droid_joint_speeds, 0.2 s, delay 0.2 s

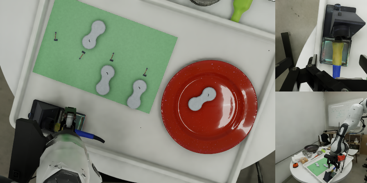R joints 16 36 2 -128 41 165 79, 506 158 67, 3 21 -98, 99 -17 -1, 82. Camera 725 -34 855, -15 2 -99, 2 -100 -3

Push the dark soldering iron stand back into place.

[0.76, -0.08, -0.59, 0.15, -0.53, -0.28, 0.98, 0.07]
